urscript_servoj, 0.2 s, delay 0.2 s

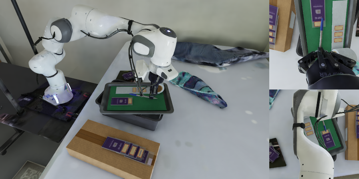R joints 2 34 -11 -68 6 96 -23, 693 -68 167, -13 0 -99, -24 97 3, 7. Camera 805 -671 714, -25 73 -64, 95 32 0
servoj([0.0398, 0.5979, -0.1976, -1.1892, 0.0980, 1.6703, -0.4098])
rq_move(234)

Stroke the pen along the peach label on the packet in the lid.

servoj([0.0273, 0.7726, -0.2284, -0.8225, -0.0009, 1.2182, -0.4313])
rq_move(254)
